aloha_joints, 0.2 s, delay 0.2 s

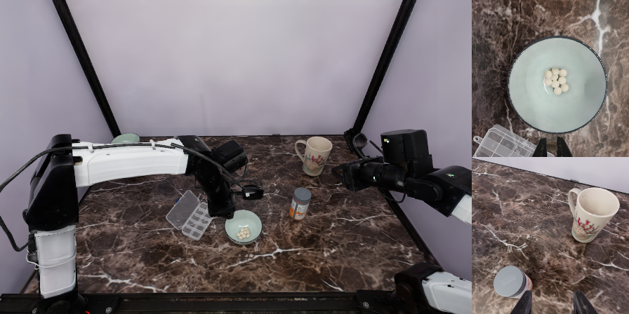R joints 25 49 43 -28 0 0, 278 -291 218, 76 31 -57, 37 -93 -1, 37. L joints -59 113 94 -58 6 22, 210 22 111, 3 -27 -96, -99 -15 1, 11. Camera -176 -1 655, 76 0 -65, 0 -100 -1
[-1.031, 1.968, 1.647, -1.004, 0.100, 0.379, 0.11, 0.435, 0.849, 0.748, -0.496, 0.000, -0.001, 0.40]

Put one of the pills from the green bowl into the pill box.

[-0.921, 1.798, 1.443, -1.060, 0.070, 0.539, 0.06, 0.435, 0.849, 0.748, -0.496, 0.000, -0.001, 0.39]
